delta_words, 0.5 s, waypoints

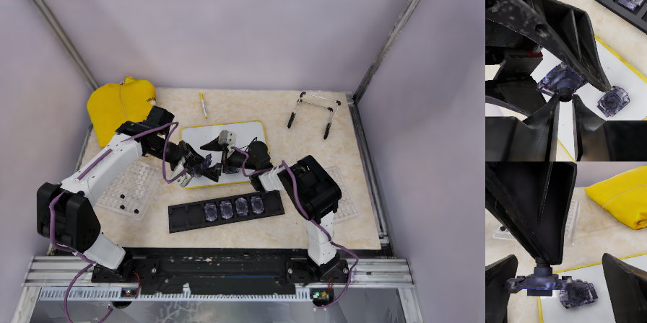R -122 776 412, -99 -9 9, 9 1 100, 87. L -125 759 397, 75 66 -8, -58 59 -57, 13. Camera 931, 2 89 46, 100 -2 0

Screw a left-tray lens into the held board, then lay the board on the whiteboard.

R right 16 down 6 near 5 tipright 1 open 1 L left 10 up 2 away 3 tipnear 2 ccw 3 tipleft 1 close 13
